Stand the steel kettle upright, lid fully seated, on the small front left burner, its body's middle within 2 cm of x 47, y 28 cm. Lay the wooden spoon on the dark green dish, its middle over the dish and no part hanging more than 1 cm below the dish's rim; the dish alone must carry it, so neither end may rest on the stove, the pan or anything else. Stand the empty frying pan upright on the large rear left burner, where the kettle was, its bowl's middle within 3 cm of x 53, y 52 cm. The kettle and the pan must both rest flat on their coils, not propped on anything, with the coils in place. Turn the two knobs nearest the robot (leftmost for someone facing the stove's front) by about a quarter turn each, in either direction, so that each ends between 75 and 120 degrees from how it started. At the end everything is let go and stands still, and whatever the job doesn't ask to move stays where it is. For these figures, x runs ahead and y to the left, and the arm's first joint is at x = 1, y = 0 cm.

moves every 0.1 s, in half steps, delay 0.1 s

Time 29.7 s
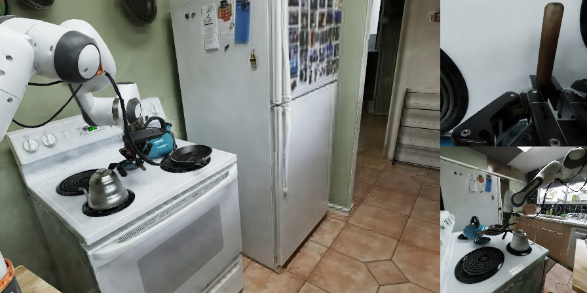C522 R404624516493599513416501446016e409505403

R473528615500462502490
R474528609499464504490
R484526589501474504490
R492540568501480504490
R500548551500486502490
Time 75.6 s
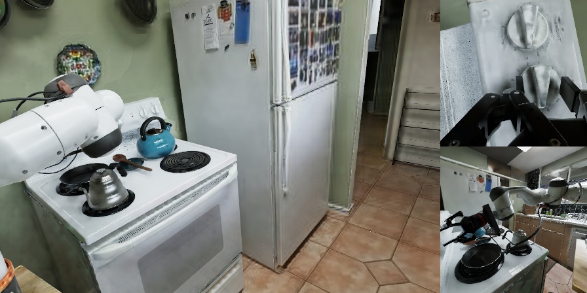C522 R303593537406523526487407535046e412544418

R519496486
R539490469
R569478449498502500527
R594466429498500500527
R592464427498500500539
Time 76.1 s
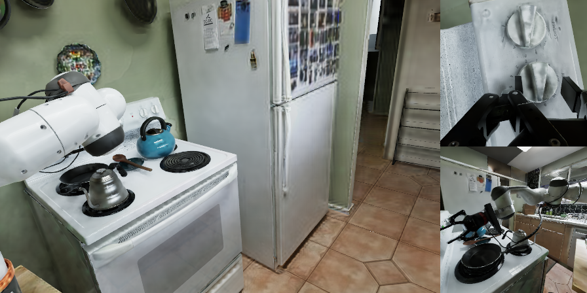C522 R309591535407524527487407535057e416541416

R580466428498500500530
R544478442500498500522
R513486456500498500513
R494490468502498500505
R488490477
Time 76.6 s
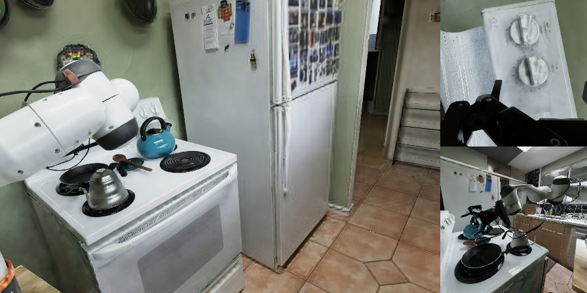C522 R320589529407525527486408537088e426536409

R493488482
R498488487
R502488490
R505492495
R505496497
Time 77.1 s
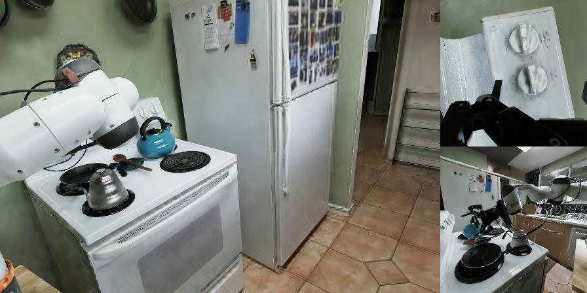C522 R319587527406524526487408536088e427535409

hold
hold
hold
hold
hold
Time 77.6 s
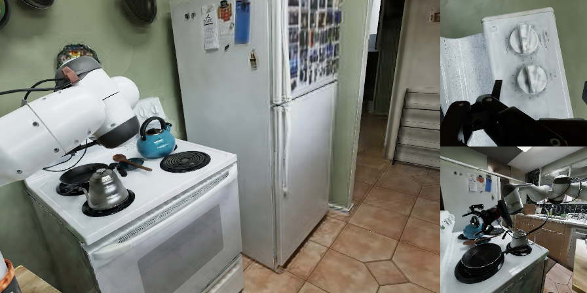C522 R319587526407524527486408535088e427535408

hold
hold
hold
hold
hold
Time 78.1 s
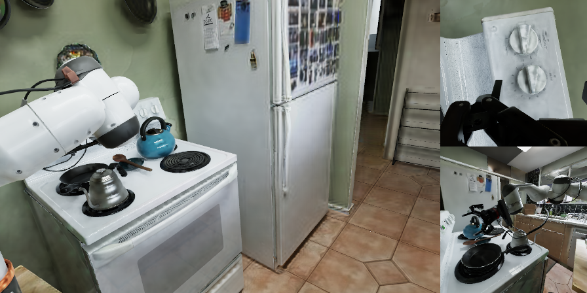C522 R319587526407524527486407535088e427535408

hold
hold
hold
hold
hold
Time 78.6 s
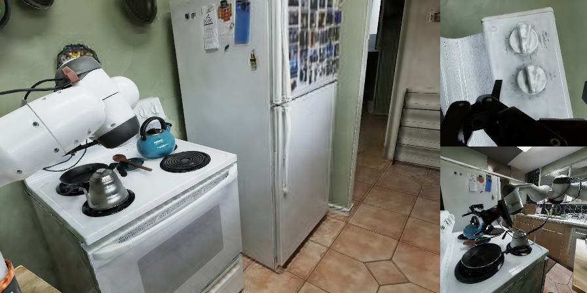C522 R319587526407524527486407535088e427535408

done
